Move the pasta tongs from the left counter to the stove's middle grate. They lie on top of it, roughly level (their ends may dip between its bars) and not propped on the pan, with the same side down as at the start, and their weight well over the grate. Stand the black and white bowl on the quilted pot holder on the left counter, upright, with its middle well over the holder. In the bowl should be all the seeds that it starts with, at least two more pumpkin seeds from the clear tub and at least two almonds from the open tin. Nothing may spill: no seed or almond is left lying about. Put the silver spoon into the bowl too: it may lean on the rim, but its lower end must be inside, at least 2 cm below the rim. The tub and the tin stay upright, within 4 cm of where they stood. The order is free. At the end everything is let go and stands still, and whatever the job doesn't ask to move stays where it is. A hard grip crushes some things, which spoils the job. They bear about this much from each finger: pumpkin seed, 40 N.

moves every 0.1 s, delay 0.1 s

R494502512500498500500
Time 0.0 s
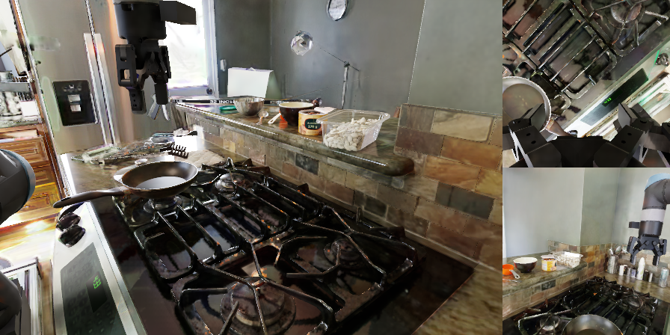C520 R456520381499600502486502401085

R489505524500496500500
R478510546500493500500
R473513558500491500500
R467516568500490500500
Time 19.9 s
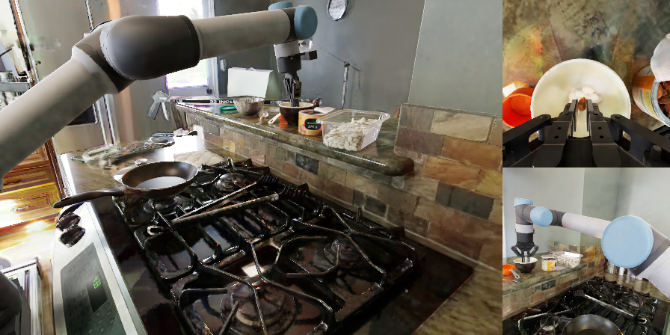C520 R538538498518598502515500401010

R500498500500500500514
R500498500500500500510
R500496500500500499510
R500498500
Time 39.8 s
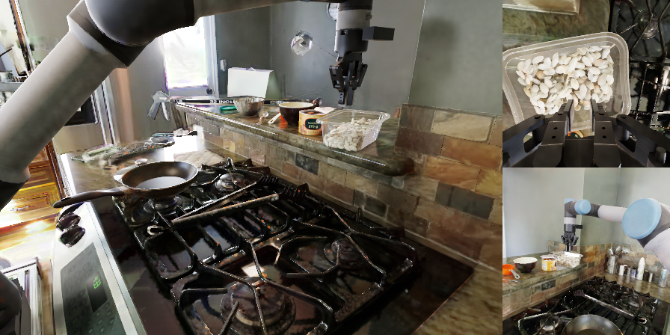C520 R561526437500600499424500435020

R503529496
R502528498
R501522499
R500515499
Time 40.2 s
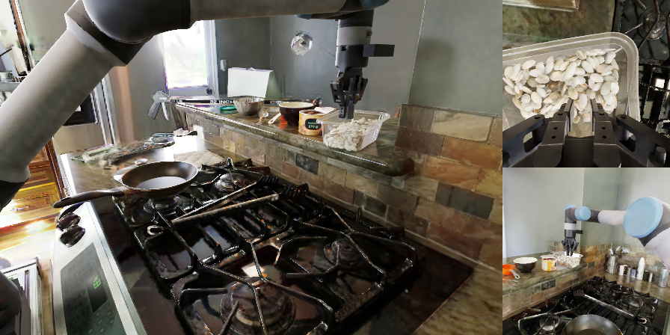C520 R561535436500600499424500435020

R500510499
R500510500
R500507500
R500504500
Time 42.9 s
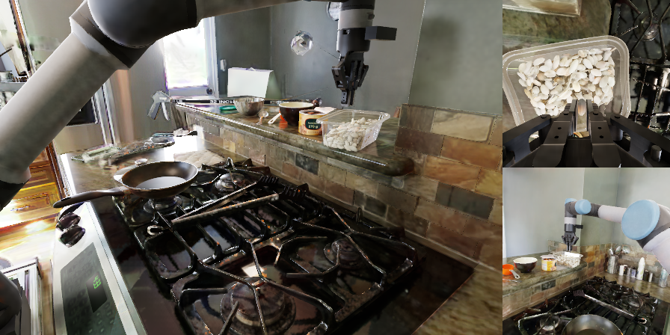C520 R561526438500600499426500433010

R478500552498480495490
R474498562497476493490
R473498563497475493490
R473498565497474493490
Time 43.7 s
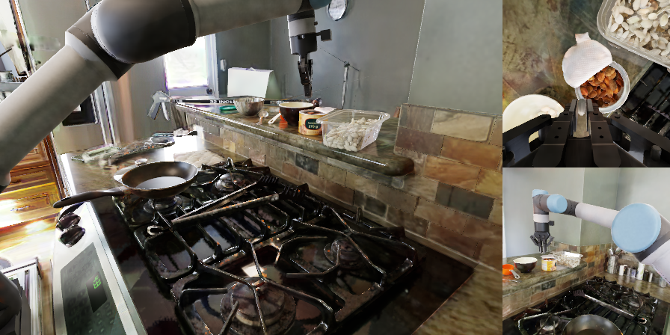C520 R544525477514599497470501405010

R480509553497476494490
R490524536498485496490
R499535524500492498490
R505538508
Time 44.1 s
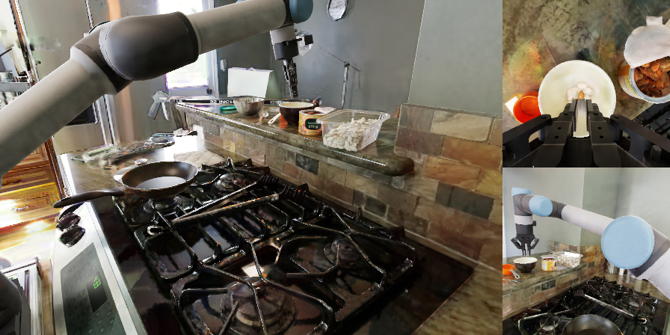C520 R537531497522598499499499400010

R506529504
R504517500
R502505500
R501499499500500500514
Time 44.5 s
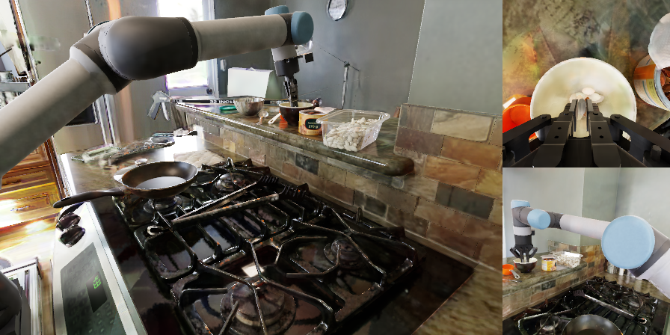C520 R538541499522598500500500400010

R501499499500500500510
R501498499500500500510
R501499499
hold
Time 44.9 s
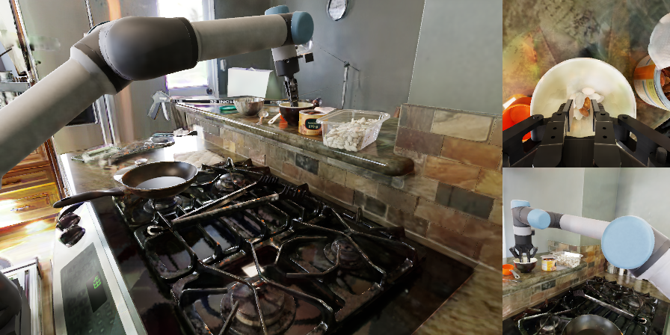C520 R538540499522598500500500400021

hold
hold
hold
R497486499
R494472500
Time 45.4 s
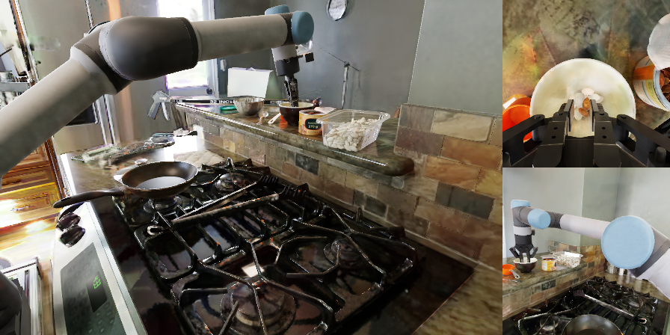C520 R538540499522598500500500400020

R489462495501503500500
R486463491502506501500
R487476489506513502500
R490484490510518503500
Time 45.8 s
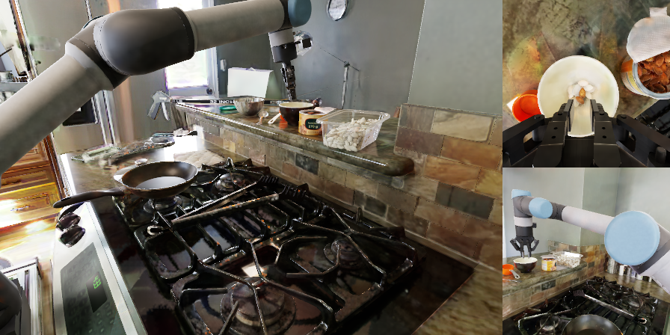C520 R535529497521598500495501400020

R491493488513525504508
R491493485514527504508
R490496482515530505512
R489497480517531505500
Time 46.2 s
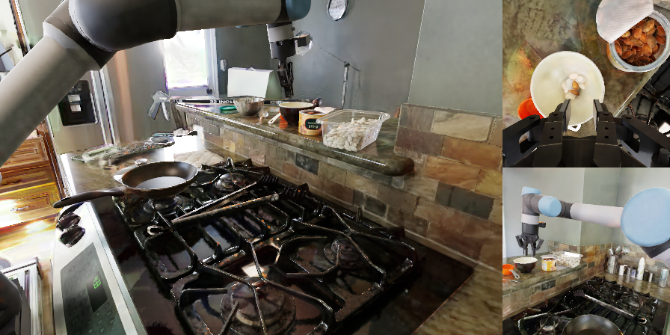C520 R531528492518598509466515407028

R490498483514527504506
R493497487511520503500
R497496494505510501500
R499496497502504501500
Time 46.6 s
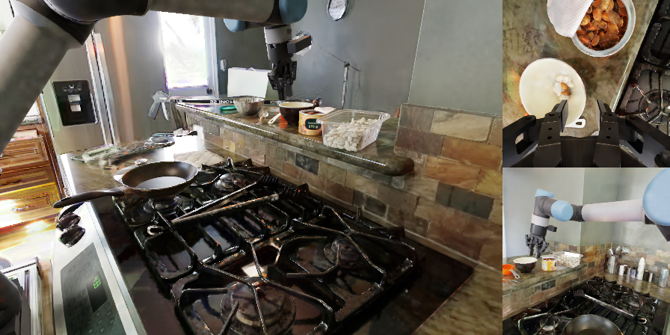C520 R528528487517597519439525425034

R500496500
R499497500
hold
hold
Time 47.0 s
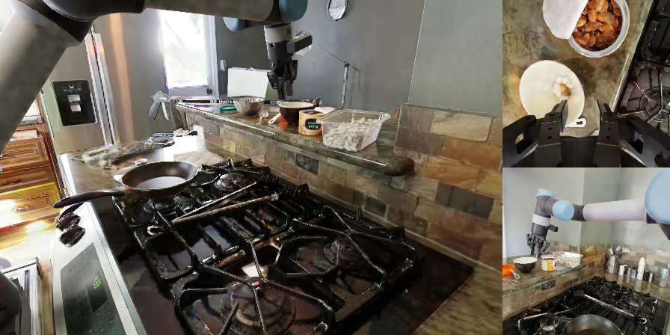C520 R528527486517597519438525426034

R500498500
hold
R501507502
R502515504
R503524505
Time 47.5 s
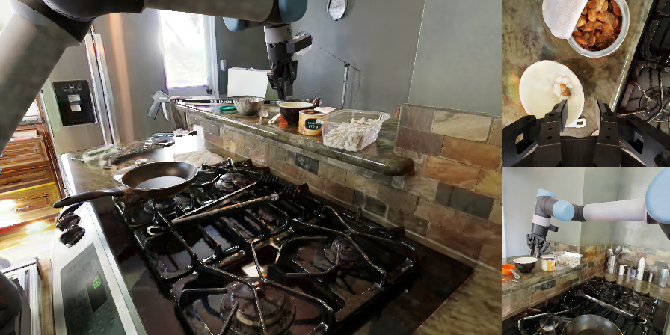C520 R529528486517597520438526426034

R503528506
R503529505
R503527505
R502519503500500500466
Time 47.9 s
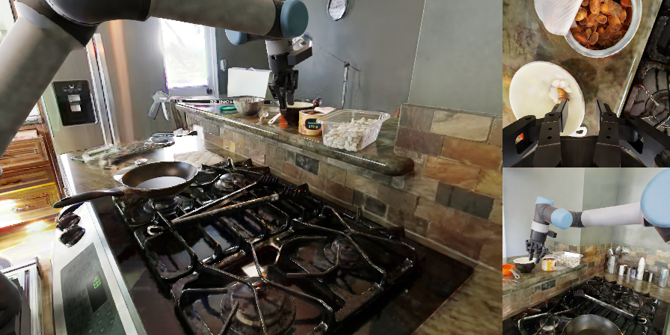C520 R530536488517596520438526426034

R500512502500500500466
R499506501500500500466
R499503501500500501481
R499503501500500501494
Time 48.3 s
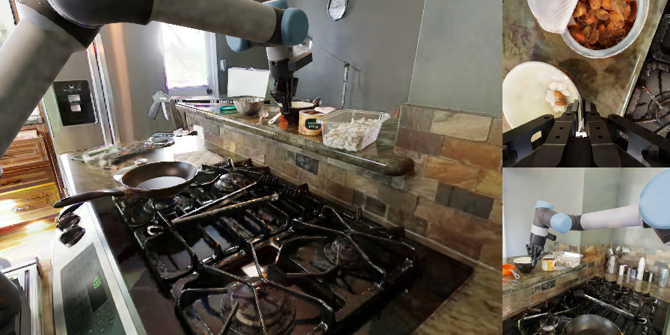C520 R530539488518596520438527426005

R499503501500500501495
R500492500499500500495
R500480500
R500470501
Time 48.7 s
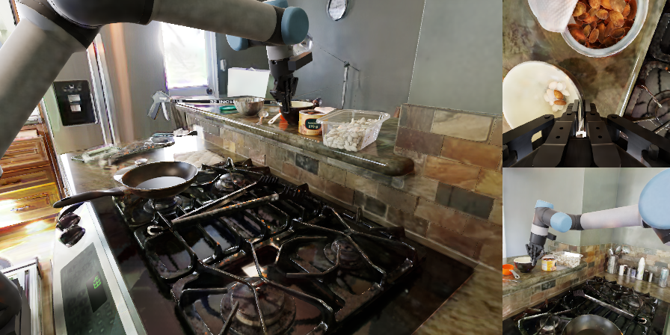C520 R530538488517596520438526426005

R500470501
R500479501
R500490500
R499497500
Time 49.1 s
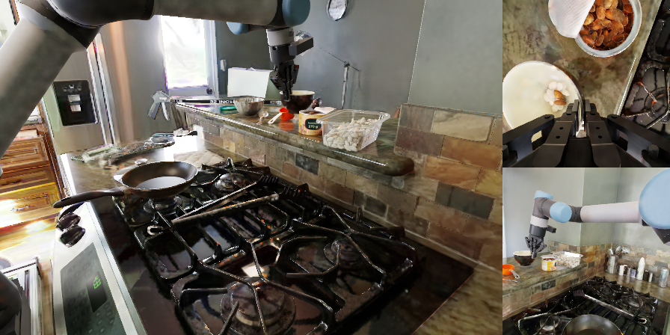C520 R530529489517597519438526426005

R499497500
R499498500
hold
hold
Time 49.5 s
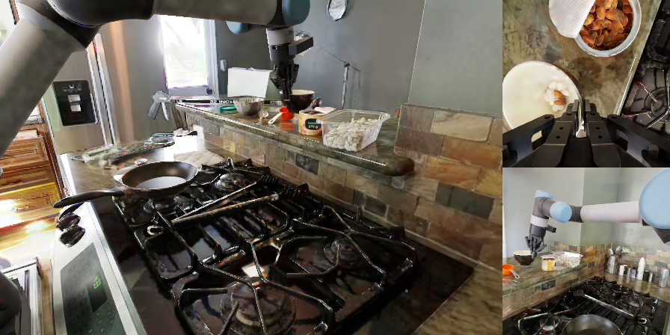C520 R530529489517597520438526426005

R489497502500499500495
R478494504
R458490508500497500495
R446489510501496500495
R435491511501495500495
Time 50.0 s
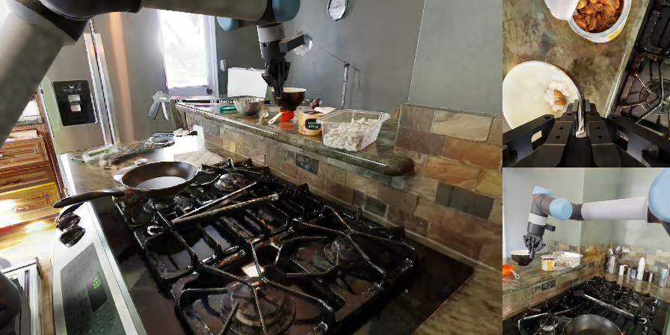C520 R521526490516597520439526425005

R433494511500495500495
R432497512500495500495
R432500512500495500495
R432503512500496500495
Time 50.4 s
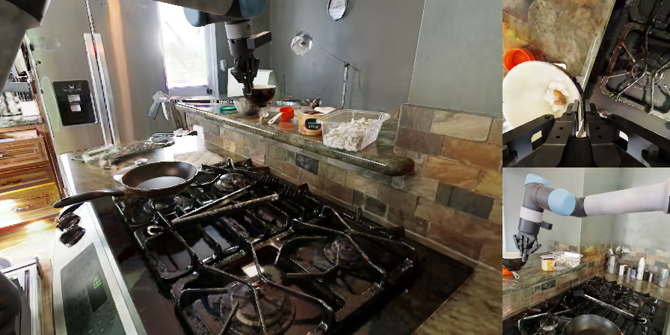C520 R497524494515597521444526421005

R432505513500496499495
R435513517500495499495
R438521520501495500495
R447534525500495500495
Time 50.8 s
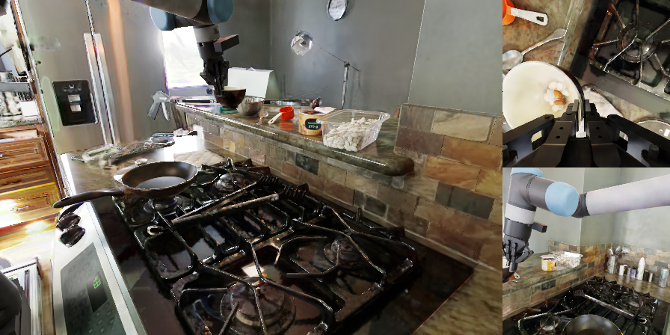C520 R473527500514597522449526418005

R453542527500495500495
R460549530500495500495
R461552530500495500495
R463555530500496500495
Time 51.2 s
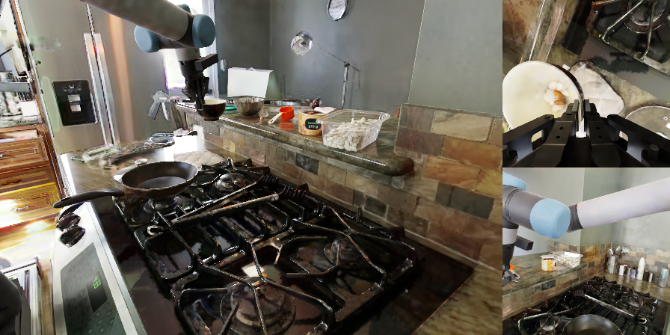C520 R458539508513596523454527415005

R463556529499495500495
R472559522499497501495
R480560516
R492557507
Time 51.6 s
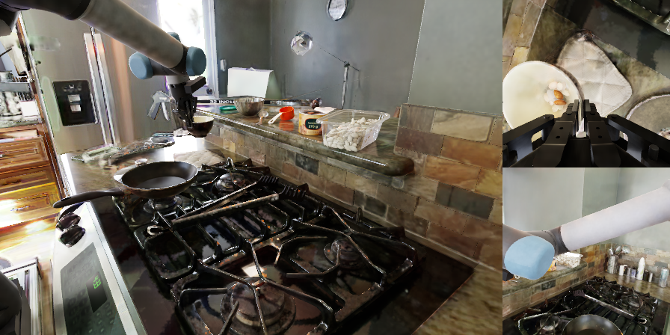C520 R445559519512596524459527413005

R496554503
R499542499
R499532499
R500522499
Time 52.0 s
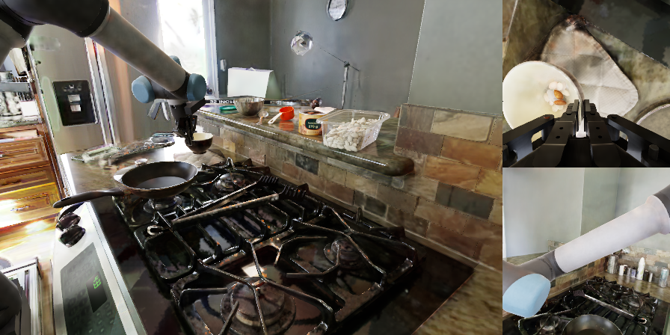C520 R443574520511596524458527413005

R500521499
R500516499
R500511499
R500507499499499500525
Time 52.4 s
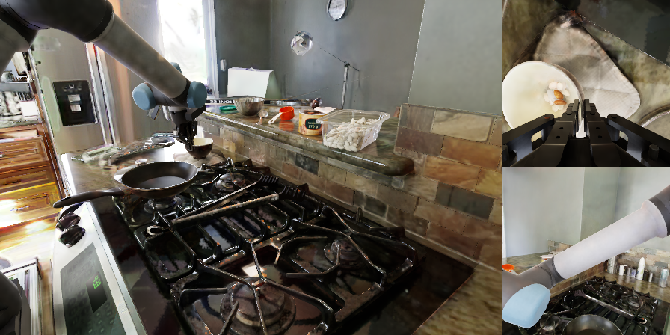C520 R443579520511596524458527413005

R500507499499499500525
R500507499499499500525
R500505499500500500515
R500503499
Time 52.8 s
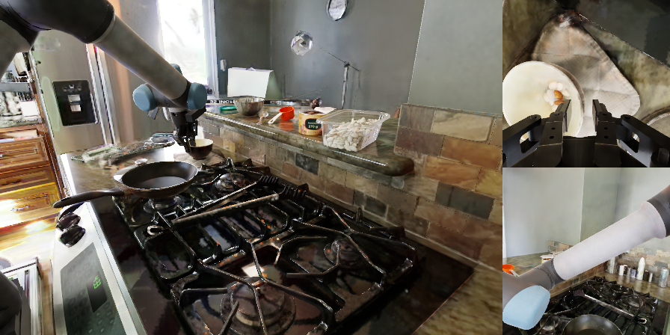C520 R443580520511596524459526413028

hold
hold
hold
R498488497
R497475494
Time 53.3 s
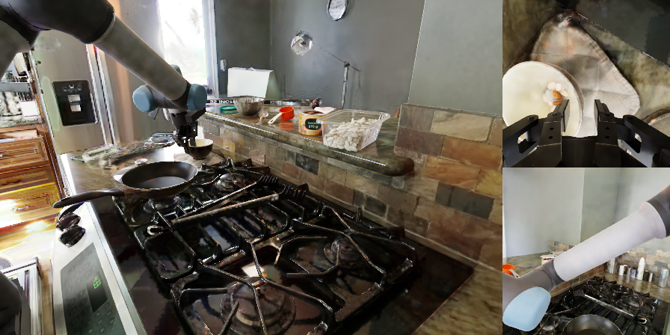C520 R443580520511596524459526413030

R502455490499495499500
R508445488499489499500
R521441489498477497500
R530444490497469496500
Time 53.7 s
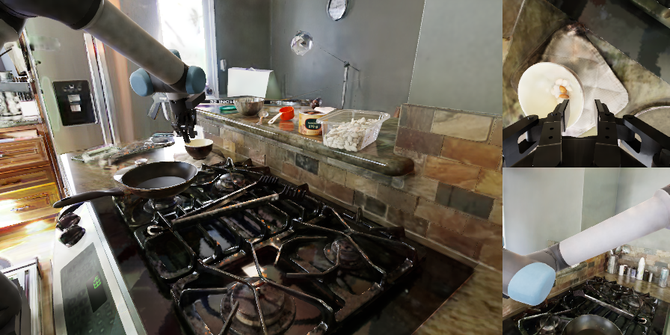C520 R444567516510597523467525409030

R538448492496463494500
R539448492497463494500
R541452494497463494500
R543455494497464495500
